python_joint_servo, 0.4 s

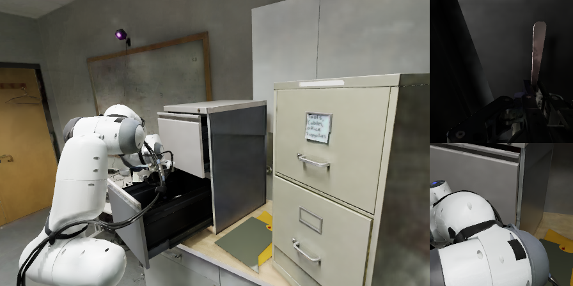R joints 18 21 12 -105 -14 120 69, 548 272 212, -2 -15 -99, 54 83 -14, 6. Camera -184 -539 760, 81 53 -24, 54 -84 -5
arm.servo_j([0.316, 0.373, 0.207, -1.833, -0.237, 2.092, 1.208])
arm.gripper.move(0.006)

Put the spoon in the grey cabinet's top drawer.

arm.servo_j([0.216, 0.008, 0.201, -2.054, -0.090, 2.088, 0.923])
arm.gripper.move(0.000)
